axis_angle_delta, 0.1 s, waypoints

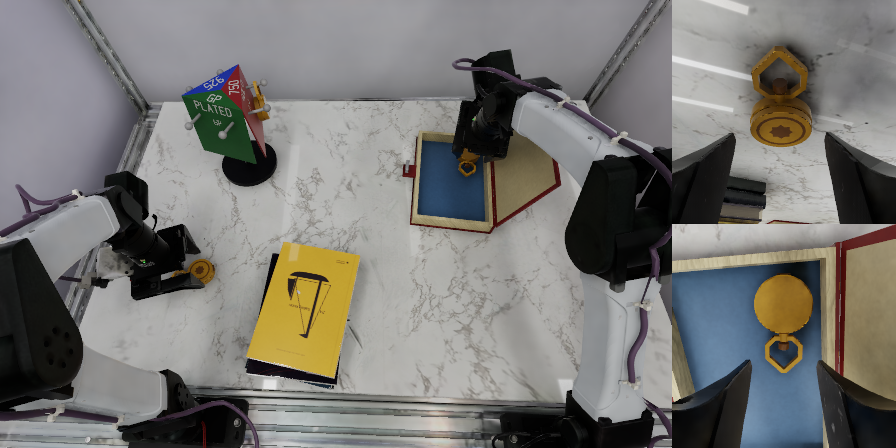R 530 -213 62, 49 -10 -86, -19 -98 0, 52. L 261 350 31, 0 0 -100, 94 33 0, 72. Camera -3 24 704, 48 7 -87, 5 -100 -5

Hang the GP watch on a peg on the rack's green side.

right position: 0.0 0.0 -0.1; rotation: 0.57 0.60 0.55 0.4; gripper: 5.1
left position: 0.4 0.0 -0.7; rotation: 0.05 -1.00 -0.03 1.3; gripper: 7.2
